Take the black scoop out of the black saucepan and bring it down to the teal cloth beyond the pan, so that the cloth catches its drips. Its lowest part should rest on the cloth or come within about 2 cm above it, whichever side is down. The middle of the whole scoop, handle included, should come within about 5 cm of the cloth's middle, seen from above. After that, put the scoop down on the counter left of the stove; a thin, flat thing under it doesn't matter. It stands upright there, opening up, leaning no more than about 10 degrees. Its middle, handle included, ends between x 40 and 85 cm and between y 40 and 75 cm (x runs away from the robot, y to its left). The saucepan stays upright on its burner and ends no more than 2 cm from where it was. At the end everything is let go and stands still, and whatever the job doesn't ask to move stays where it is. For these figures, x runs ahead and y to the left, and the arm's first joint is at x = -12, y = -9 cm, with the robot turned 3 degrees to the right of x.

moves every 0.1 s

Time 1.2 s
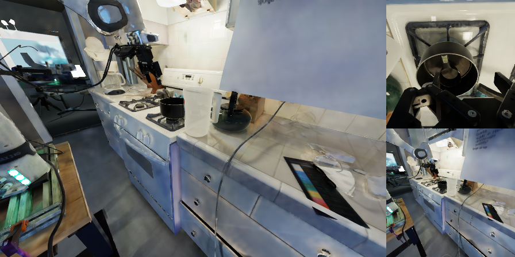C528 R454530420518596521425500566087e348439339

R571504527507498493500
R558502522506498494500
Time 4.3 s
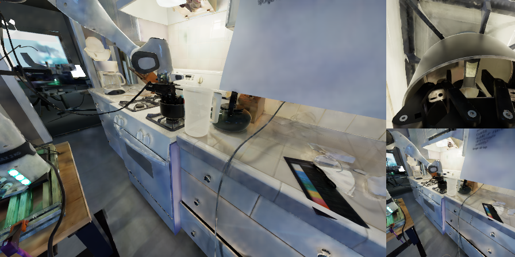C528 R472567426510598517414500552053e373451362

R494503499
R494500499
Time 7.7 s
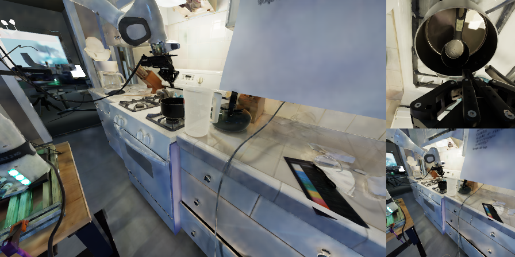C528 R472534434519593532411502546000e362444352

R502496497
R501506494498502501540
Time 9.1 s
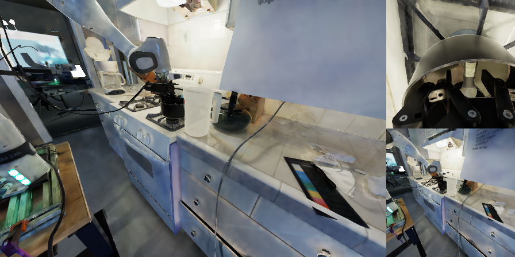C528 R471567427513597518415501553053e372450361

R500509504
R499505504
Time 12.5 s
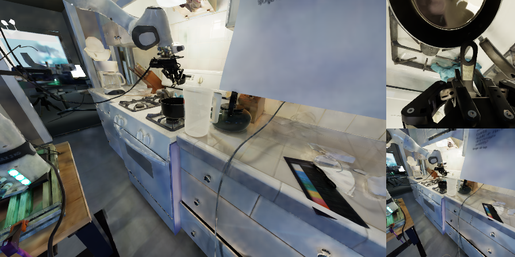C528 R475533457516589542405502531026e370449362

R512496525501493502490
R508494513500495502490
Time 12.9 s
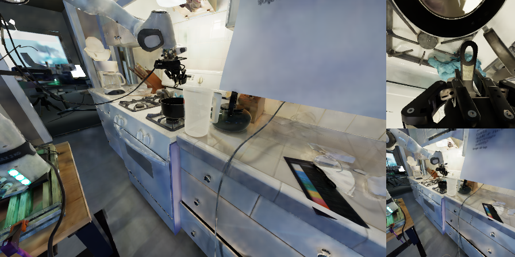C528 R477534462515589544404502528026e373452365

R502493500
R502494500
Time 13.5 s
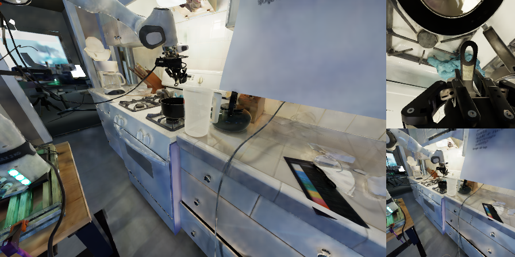C528 R478532462512589544404500526026e374453365

hold
hold
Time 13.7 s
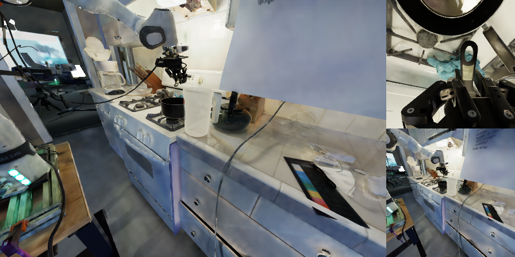C528 R477532462512589544404500526026e374453365

hold
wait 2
R501503510499501500490
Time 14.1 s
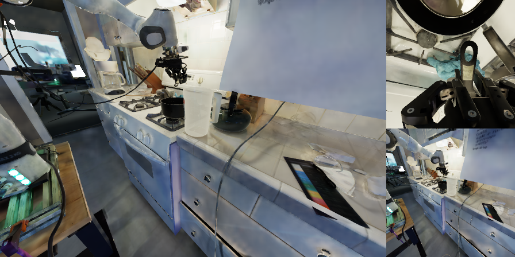C528 R477532462512589543403500526026e374453365

R503507521498502500490
R506513540496504501490
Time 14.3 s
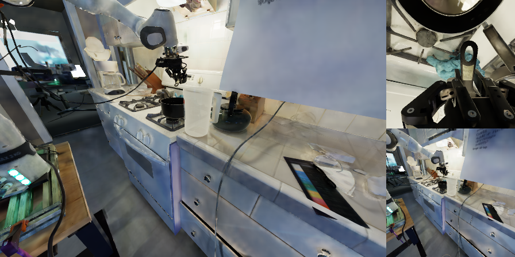C528 R478533464512590543403501526026e375454367

R508518555495506502490
R511524569494507502490
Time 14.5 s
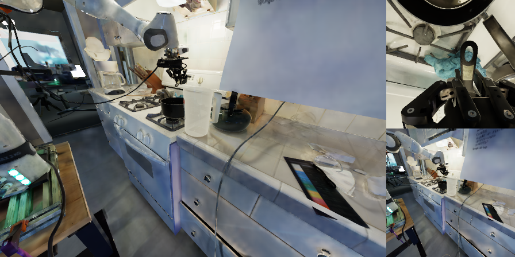C528 R477535471512591540404500528026e378458371

R515528577494508502490
R517536567495508501490
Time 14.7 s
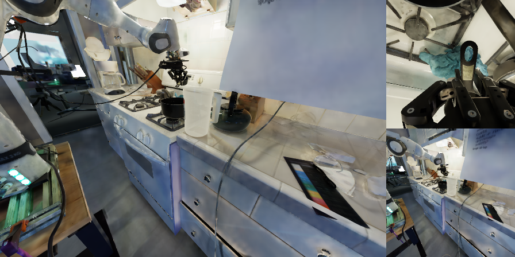C528 R478539482511592537405499530026e381465377

R518542555496507500490
R516542535497505499490
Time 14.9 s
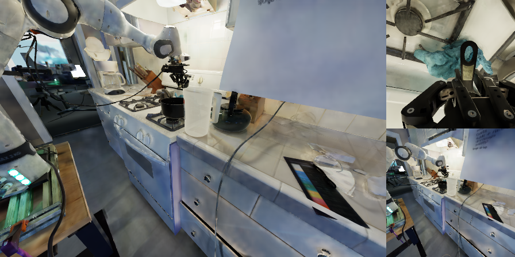C528 R479545489511593536405499532026e385473383

R513537521498504499490
R510528511498503499490
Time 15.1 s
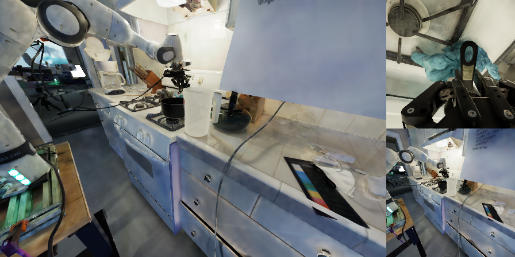C528 R480552492511593535405499533026e387478386

R507520507499503498490
R505510506500503498490
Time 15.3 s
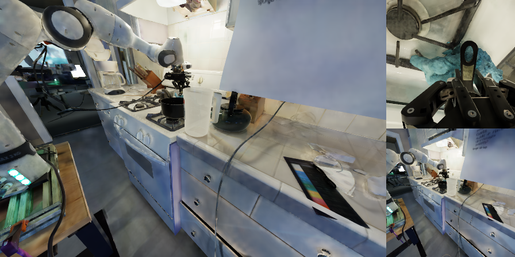C528 R481556492510594534405498533026e388481387

R504503505500503497490
R504499505501503497490
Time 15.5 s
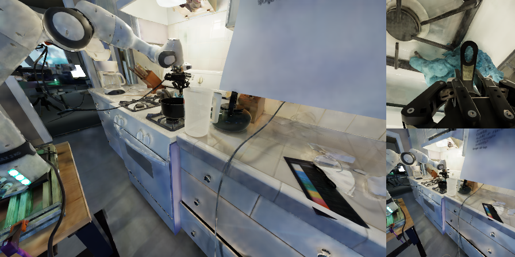C528 R481556492510594534405498533026e388481387

R504497505501503497490
R504498505501503497490
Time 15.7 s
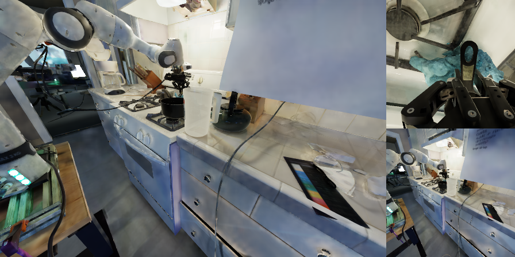C528 R481556492510593534406498533026e388481387

R504498505501503497490
R503499504500502498490
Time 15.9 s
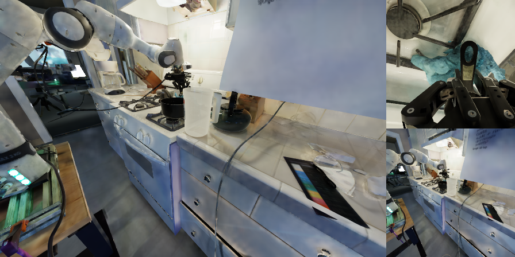C528 R482556493512593534406499534026e388481387

R501501503
R501501502
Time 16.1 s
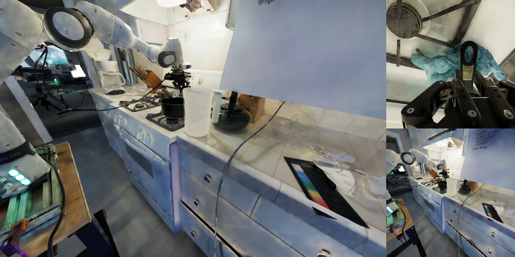C528 R482555493512593534406500534026e388481388

R501501501
R502501500
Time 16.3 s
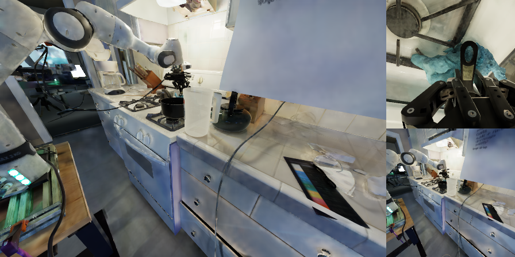C528 R482556493513593534406500535026e387481388

hold
hold
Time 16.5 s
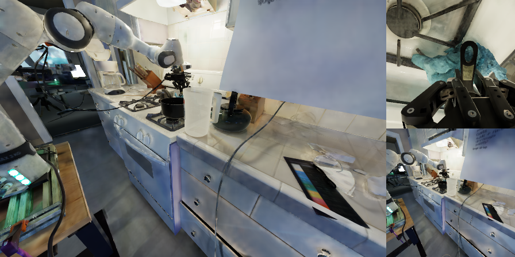C528 R482556493513593534406500535026e387482388

hold
hold
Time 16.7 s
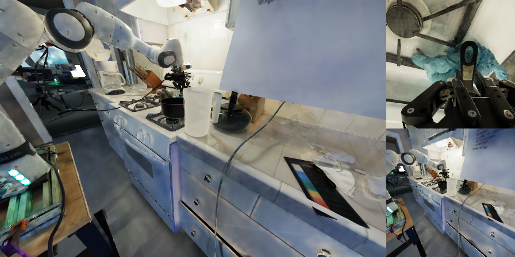C528 R482556493513593534406500535026e388482388

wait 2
R498487498501500500490
R497474498502500499490
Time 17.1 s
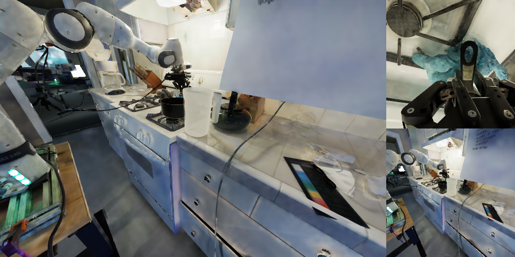C528 R482555494513593534406501535026e387481388

R492453497504500499490
R485436495506500498490
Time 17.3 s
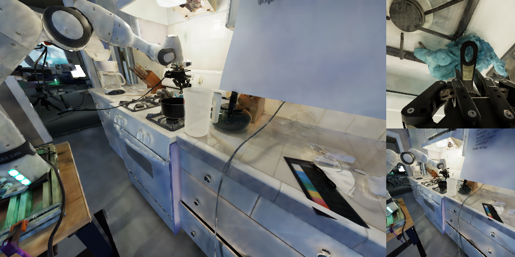C528 R483552494515592536406501535026e387481388

R461436498504498499490
R436444502502496501490
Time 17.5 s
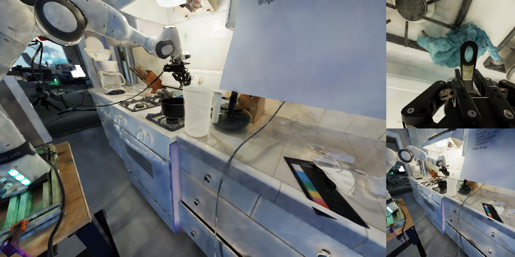C528 R481538496517590539406503535026e384475386

R411466507499494503490
R397486510497493504490
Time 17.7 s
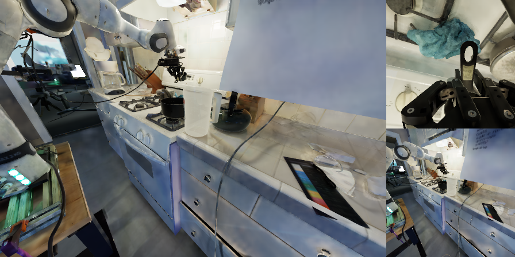C528 R470532499515590540405502532026e379469384

R393499510496493503490
R395505508495493503490
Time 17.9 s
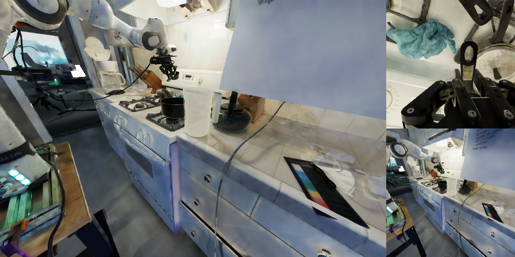C528 R459531503513591539404501529026e374465384

R399506506496493502490
R401504505496493502490
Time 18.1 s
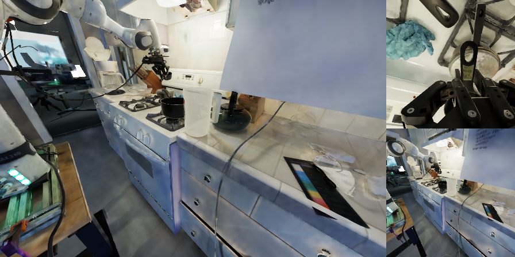C528 R441532508510592537403501524026e368461383

R403504504496494501490
R404505504496494501490
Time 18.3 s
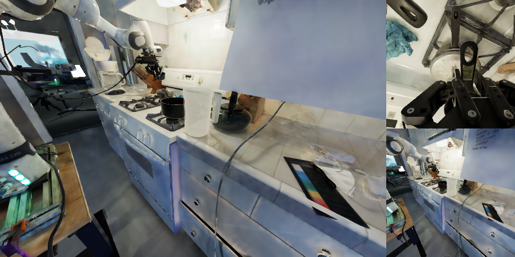C528 R427533511509593535402501521026e364459383

R405508505495494501490
R406510505494494501490
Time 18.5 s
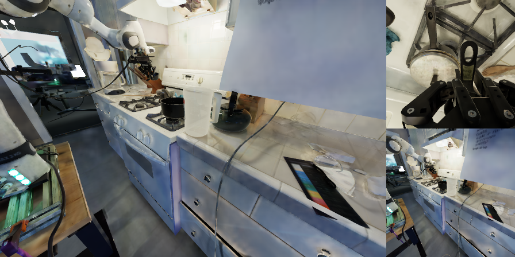C528 R413534514507594534402501518026e360457383

R407513505493495501490
R408516504492495501490
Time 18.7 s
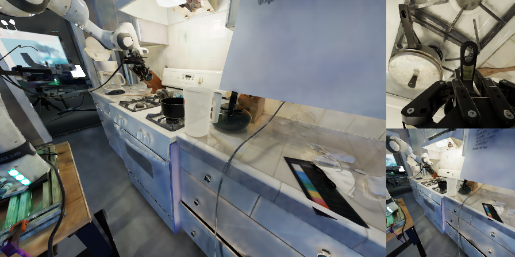C528 R399536518507595532401502515026e356457384

R408517503491495502490
R409518503490495502490
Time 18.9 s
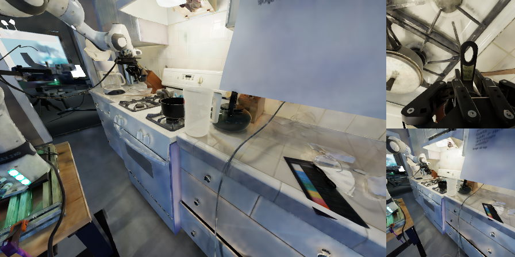C528 R389537519506595529401502513026e353457385

R411520505489495502490
R413520508489495501490
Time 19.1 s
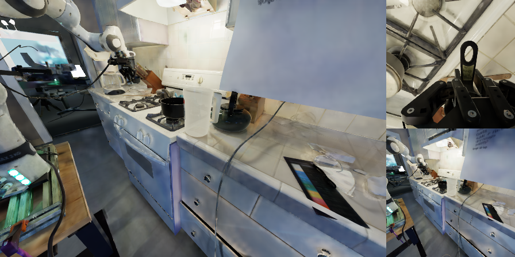C528 R371541521504597524401502510026e349458387

R414520513490495501490
R415519516490495501490
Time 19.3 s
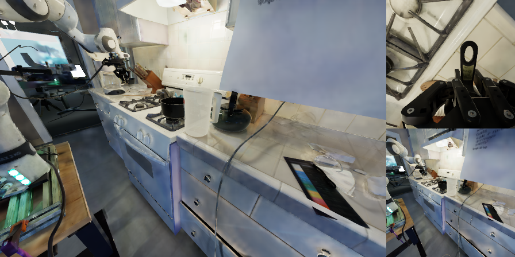C528 R358544523503598520400502507026e346461391

R420524516490495501490
R426528516490495501490
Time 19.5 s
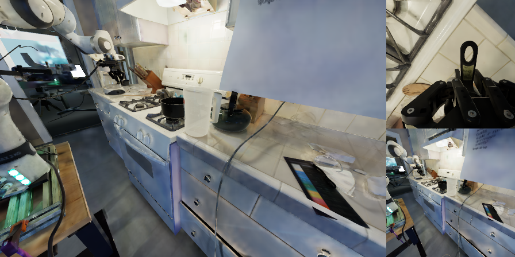C528 R345547525502599516400502505026e343465395

R443537513492496501490
R458544511494497501490
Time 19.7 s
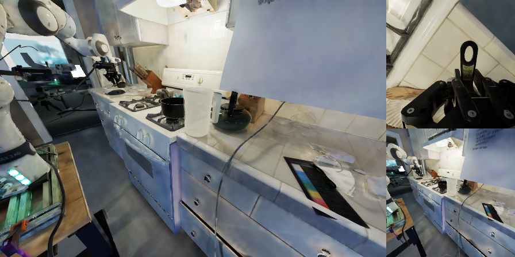C528 R336553528502599513400502503026e340469399

R476549506495498501490
R488550503497499501490
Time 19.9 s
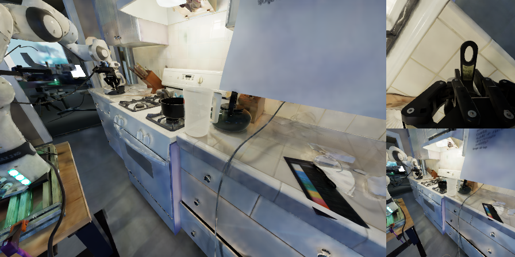C528 R332561528502599511400502502026e339474402

R494540502
R496530502
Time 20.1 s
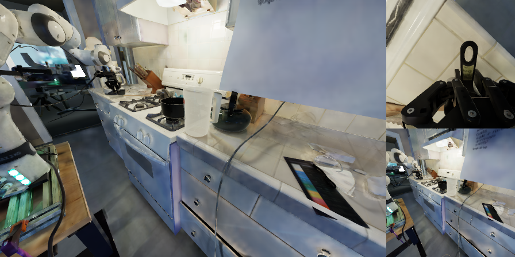C528 R332568529502600510400502502026e339477404

R496522500
R496517499
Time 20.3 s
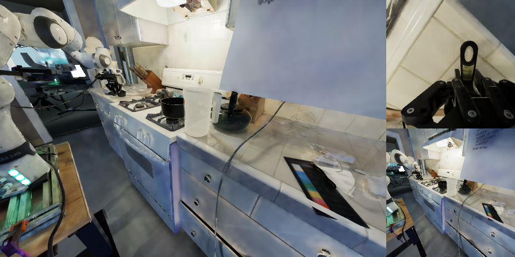C528 R332571529502599510400502502026e339478405

R496510498
R496506497
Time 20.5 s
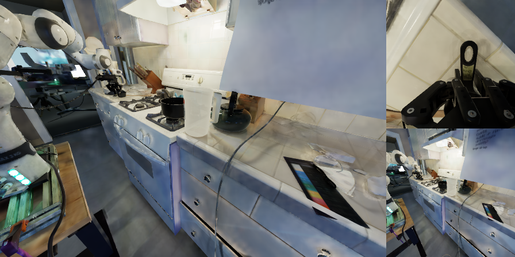C528 R332572530502599510400501502026e339479406

R496504496
R496504495
R496504495
R496504496
R496504495
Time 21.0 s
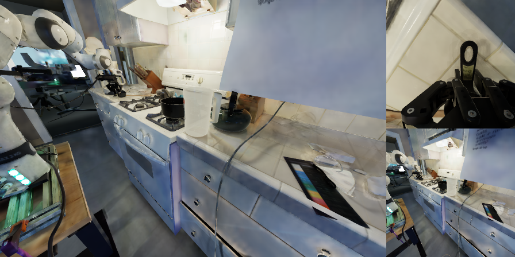C528 R332572530502599511400501502026e339479406

R497504495
R497503495
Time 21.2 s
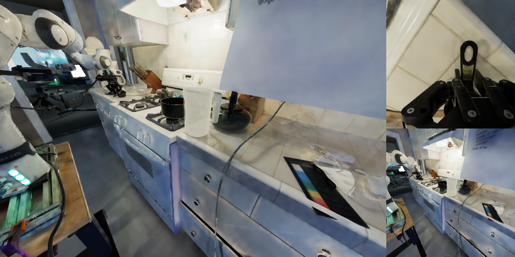C528 R332573530502599511400501502026e339479406

R498503495
R498502495
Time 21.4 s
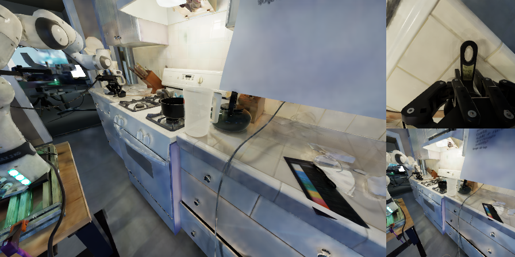C528 R332573530501599511400501502026e339479405

R498502495
R498502495
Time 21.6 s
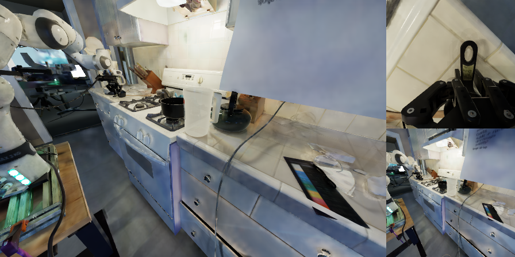C528 R331573530501599511400501502026e339478405

R498502495
R499501496
